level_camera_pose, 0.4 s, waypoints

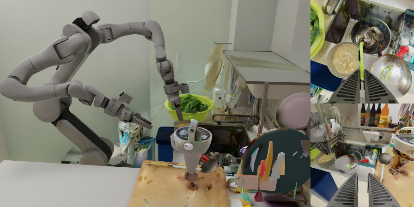R -32 586 1290, 84 53 14, 16 0 -99, 29. L 153 660 1544, 28 96 5, 21 -2 -98, 9. Camera 796, 0 34 94, 100 0 0
R492647572584553514516500401029 L538665636528596505521498402009

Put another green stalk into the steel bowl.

R492647572584553514516500401030 L532672612516599499491501400005
